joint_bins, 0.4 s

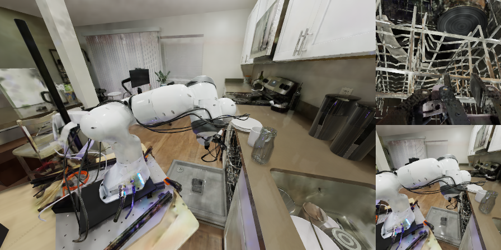R joints -51 73 52 -109 -136 122 120, 673 -61 -196, 55 -39 -74, 60 80 2, 25. Camera -41 -497 405, 54 72 -45, 80 -60 0

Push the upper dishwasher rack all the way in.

127 130 128 134 128 133 125 78
